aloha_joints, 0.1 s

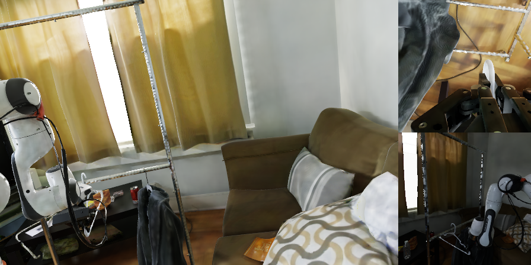R joints 30 40 -3 -132 -19 189 12, 470 282 252, 23 15 -96, -57 82 -1, 6. Camera -185 -700 826, 87 44 -22, 40 -90 -19
[0.524, 0.704, -0.051, -2.309, -0.327, 3.298, 0.203, 0.08]

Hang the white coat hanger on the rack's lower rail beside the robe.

[0.555, 0.763, -0.064, -2.281, -0.322, 3.349, 0.207, 0.01]
